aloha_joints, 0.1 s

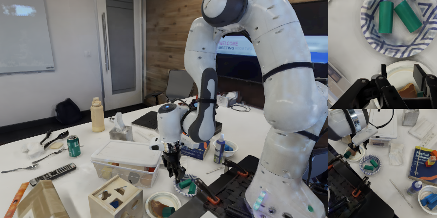R joints -1 30 6 -147 -66 167 -13, 347 74 102, -4 -15 -99, -99 13 2, 43. Camera -93 563 667, 69 -64 -35, -67 -74 4
[-0.026, 0.531, 0.109, -2.570, -1.160, 2.916, -0.231, 0.49]

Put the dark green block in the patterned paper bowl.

[-0.200, 0.476, 0.377, -2.595, -0.838, 2.741, -0.677, 0.76]
